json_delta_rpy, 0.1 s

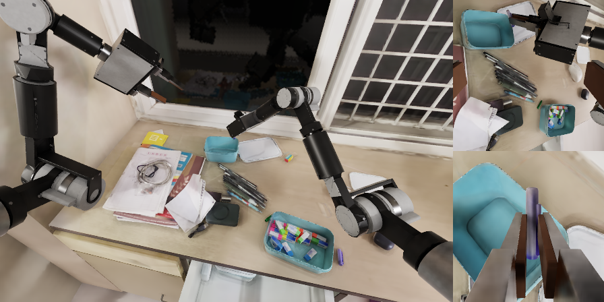R 774 -27 116, 46 45 -77, 65 -76 -6, 6. L 667 151 340, 26 -66 -70, -22 -75 63, 74. Base. Camera 134 2 629, 72 0 -69, 0 -100 0

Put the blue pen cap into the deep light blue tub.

{"right": {"position": {"x": 1.6, "y": 10.7, "z": -4.1}, "rotation": {"roll": -0.7, "pitch": -0.6, "yaw": 0.9}, "grip": 0.00}}
